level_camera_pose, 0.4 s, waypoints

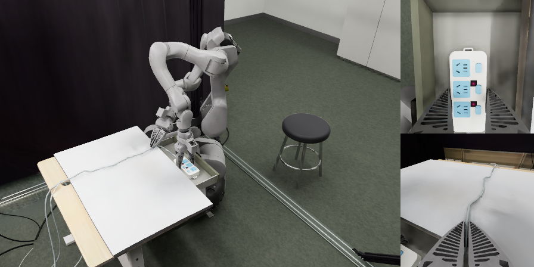R -266 1167 1587, -44 59 -68, -84 0 54, 6. L -81 1251 1510, 1 100 0, -81 1 -58, 78. Base. Camera 1187, 0 56 83, 100 0 0
R434792647456559432416500554006 L480813628501600500419501442078 B500500500

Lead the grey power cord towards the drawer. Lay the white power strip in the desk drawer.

R434792647457559432416500554000 L479813627500600500419500442062
